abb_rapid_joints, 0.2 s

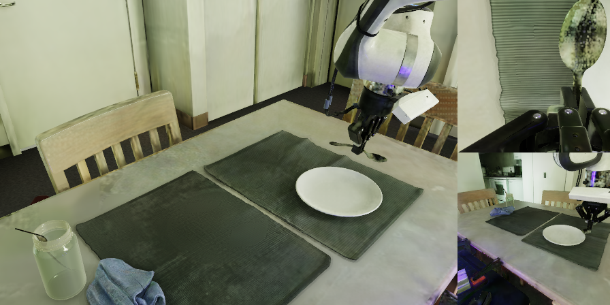R joints -19 30 -16 -118 28 152 -55, 516 -352 87, 16 -1 -99, 4 100 0, 8. Camera 130 456 565, 62 -60 -50, -69 -72 0
MoveAbsJ [-19.2,29.5,-15.6,-117.7,27.6,152.5,-54.9], vmax, fine, tool0;
g_MoveTo 7.6;

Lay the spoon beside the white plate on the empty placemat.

MoveAbsJ [-24.5,29.9,-13.3,-116.6,30.5,150.4,-61.8], vmax, fine, tool0;
g_MoveTo 0.4;
